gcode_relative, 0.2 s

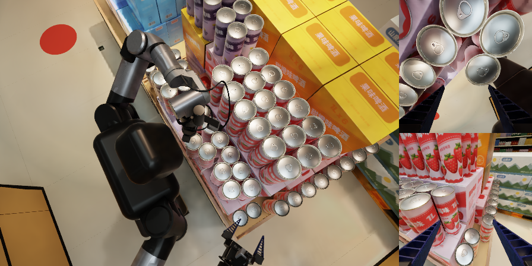R 245 -401 226, 88 40 -24, 42 -91 0, 103. L 241 63 256, 0 -4 -100, -72 -70 3, 90. Camera 132 -195 1145, 14 25 -96, 87 -50 0

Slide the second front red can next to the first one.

T2 G91 G1 X-11.5 Y-17.4 Z-3.1 A1.9 B0.2 C0.2 S91.3
